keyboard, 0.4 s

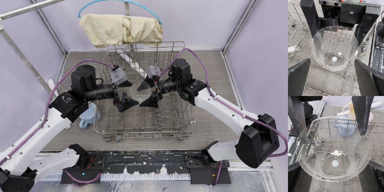R -22 590 336, -97 16 -16, -16 1 99, 75. L -53 550 329, 91 27 30, 32 0 -95, 87. Camera 856, -1 87 50, 100 1 0

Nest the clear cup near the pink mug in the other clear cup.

R> x40 L> d15 f1 w4 k1 e2 j1
